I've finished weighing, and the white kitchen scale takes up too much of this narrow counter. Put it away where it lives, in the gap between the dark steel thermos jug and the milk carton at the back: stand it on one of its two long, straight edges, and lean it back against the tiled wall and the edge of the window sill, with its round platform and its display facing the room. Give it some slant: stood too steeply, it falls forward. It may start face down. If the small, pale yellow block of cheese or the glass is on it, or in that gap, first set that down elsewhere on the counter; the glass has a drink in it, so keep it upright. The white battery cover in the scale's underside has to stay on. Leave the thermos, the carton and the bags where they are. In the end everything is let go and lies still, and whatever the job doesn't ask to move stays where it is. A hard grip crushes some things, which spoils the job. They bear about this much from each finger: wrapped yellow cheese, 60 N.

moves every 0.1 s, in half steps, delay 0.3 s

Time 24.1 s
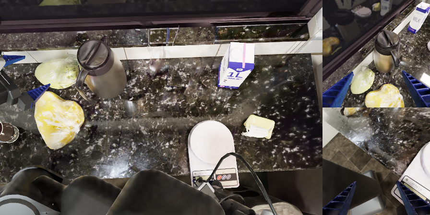C577 R516746240436566539569528567084e603657183 L417690320559556558569503427103e371652214

R508502483496532524500
R512504484496532524500
R514506484494532524500
R515506486494530524500
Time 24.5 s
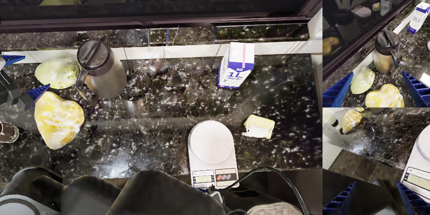C577 R516745237436557552576541550084e599658170 L417690320559556558569503427103e371652214

R517508487496530524500
R520510489496528526500
R520512489496528526500
R522514488496528526500
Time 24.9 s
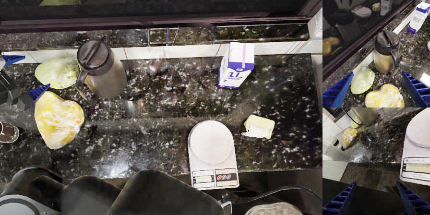C577 R518746234439547564576556532084e595660160 L417690320559556558569503427103e371652214

R522516488497528528494
R524518490499526529494
R527520491499524529493
R529520492499524527500
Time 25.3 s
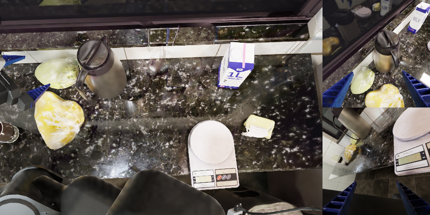C577 R522747233445536576569571516083e592664157 L417690320559556558569503427103e371652214

R530520494499524527494
R532522496499524529495
R534526497502522531493
R537526499502522531495
